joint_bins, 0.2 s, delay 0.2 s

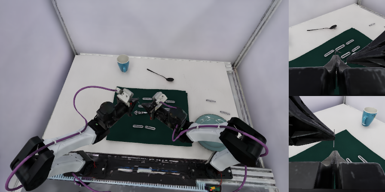R joints 50 87 30 56 1 -1, 274 27 181, 64 77 -1, 77 -64 0, 0. L joints -40 65 25 36 -1 0, 289 66 202, 77 -63 -8, -63 -77 0, 1. Camera -162 28 930, 55 0 -84, 1 -100 1

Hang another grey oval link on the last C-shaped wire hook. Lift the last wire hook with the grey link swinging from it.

128 128 128 128 128 128 0 128 129 128 130 128 129 0
